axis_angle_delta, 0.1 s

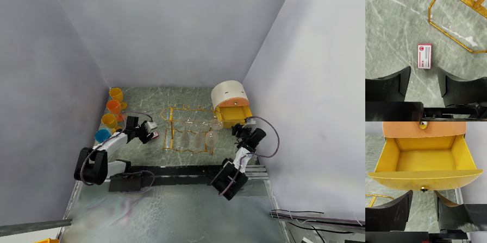R 262 -403 143, 96 5 -28, 4 -100 -1, 50. L 246 188 56, 40 -57 -72, -87 -49 -9, 63. Camera -193 1 961, 52 -4 -85, -2 -100 4

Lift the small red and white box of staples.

right position: 0.1 0.0 0.2; rotation: -0.59 -0.63 0.50 0.5; gripper: 5.0
left position: 0.6 -0.1 -1.5; rotation: 0.39 0.89 0.25 3.9; gripper: 6.5
